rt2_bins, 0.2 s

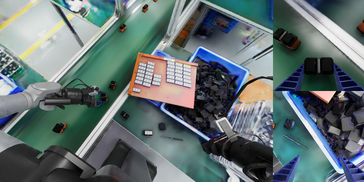R 348 -137 192, 21 31 -93, 84 -55 0, 80. L 225 411 29, 52 -48 -71, -68 -73 0, 55. Camera 188 134 756, 25 17 -95, 57 -82 0

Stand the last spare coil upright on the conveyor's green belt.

0 128 128 128 128 128 128 57 128 128 122 128 128 128 141
